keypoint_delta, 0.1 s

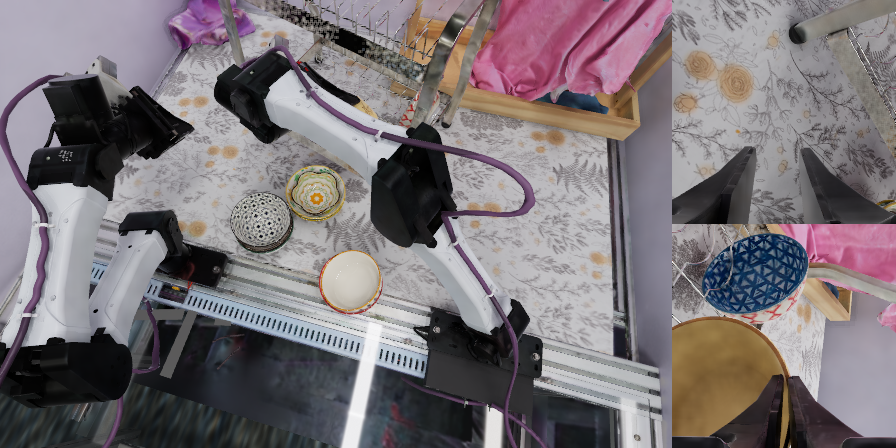R 25 500 471, 59 31 74, 45 -89 1, 4. L -290 537 433, 14 54 83, 80 -55 22, 23. Camera 705, 0 91 41, 100 0 0

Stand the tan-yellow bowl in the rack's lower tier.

R526508513527475488514480490 L500500500504498501496502499
